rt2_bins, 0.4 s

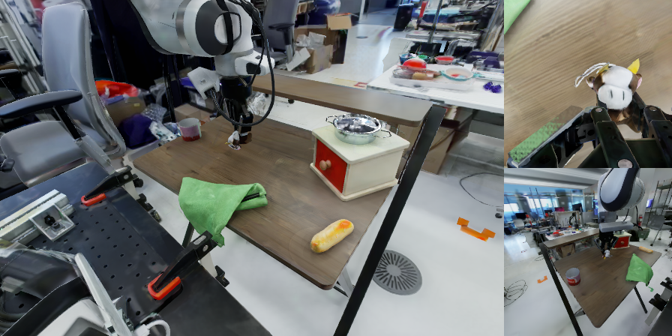R 637 125 72, -1 0 -100, 35 94 -1, 27. Camera 256 -353 408, 53 61 -59, 73 -68 -6

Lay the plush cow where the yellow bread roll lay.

0 135 150 114 128 128 128 254
